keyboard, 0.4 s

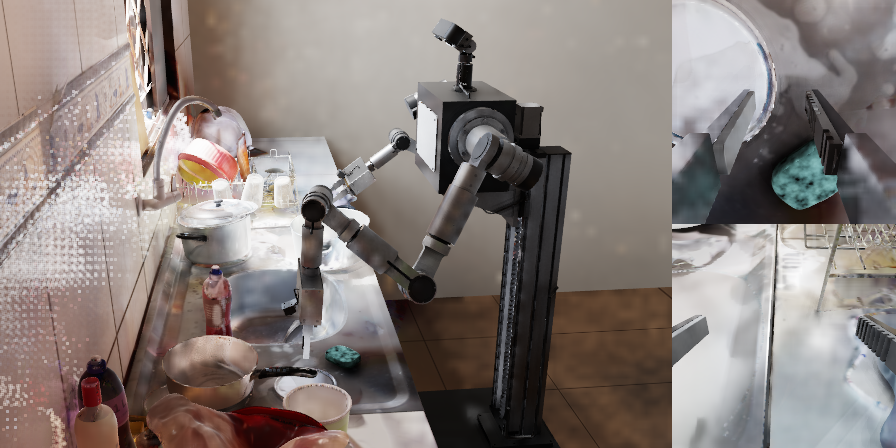R -35 737 2242, -80 59 -10, -13 0 99, 92. L -64 775 1365, -7 100 0, -9 0 100, 31. Camera 828, 0 34 94, 100 0 0

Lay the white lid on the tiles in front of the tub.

L> a3 f3 s5 l1 x3
